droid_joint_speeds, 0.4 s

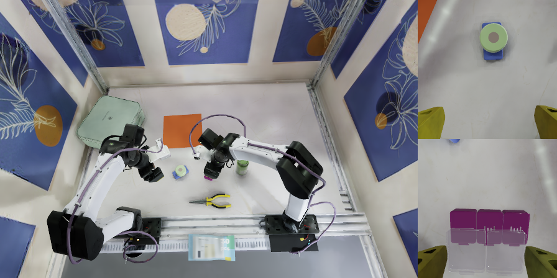R joints 51 102 70 -42 -4 -17, 234 -5 61, 11 25 -96, 93 -36 1, 61. L joints -11 65 52 -64 17 48, 204 214 139, 17 -32 -93, -88 -48 1, 71. Camera -160 -5 959, 51 1 -86, -2 -100 -3

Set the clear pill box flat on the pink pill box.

[0.02, 0.05, -0.03, 0.08, 0.01, 0.02, 0.38, 0.00, 0.00, 0.00, 0.00, 0.00, 0.00, 0.22]
